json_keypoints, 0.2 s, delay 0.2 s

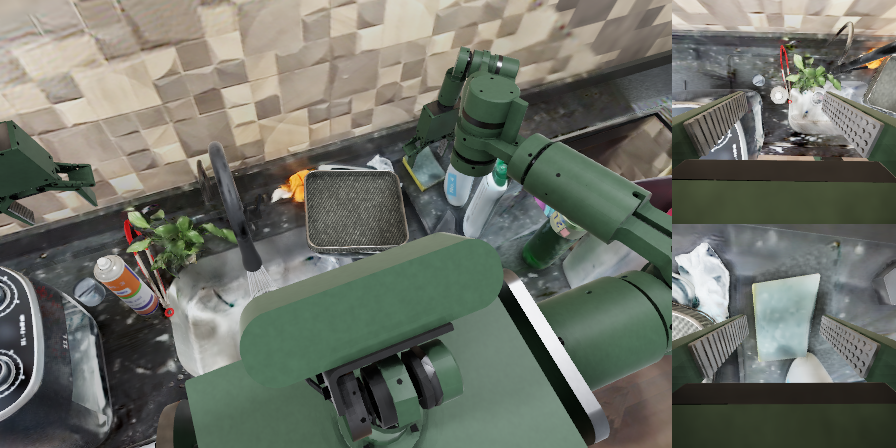R 633 -441 65, 7 1 -100, 7 -100 0, 84. L 527 320 415, 21 0 -98, 0 -100 0, 85. Base. Camera 17 53 1031, 46 -18 -87, -36 -93 0
{"right": {"points": [624.5, -441.5, 184.8, 629.4, -388.9, 65.2, 637.1, -492.4, 65.1]}, "left": {"points": [501.7, 319.9, 532.6, 526.8, 267.1, 415.3, 526.4, 372.3, 415.0]}, "base": [0.0, 0.0, 0.000]}

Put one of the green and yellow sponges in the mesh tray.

{"right": {"points": [625.1, -441.1, 166.7, 630.5, -388.0, 47.1, 637.6, -492.8, 47.0]}, "left": {"points": [501.7, 319.9, 532.6, 526.9, 267.1, 415.4, 526.4, 372.3, 415.1]}}
